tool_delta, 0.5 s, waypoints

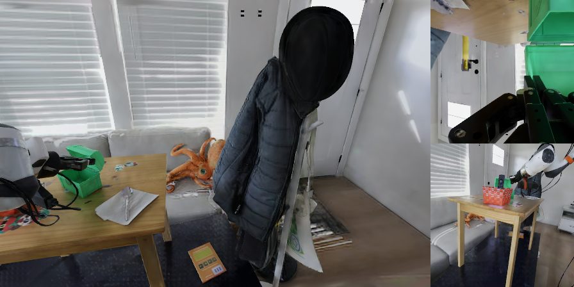R -426 343 633, 38 39 84, -91 1 41, 5. Camera 463, 0 39 92, 100 -1 0

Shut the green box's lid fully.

R500500498500501500518
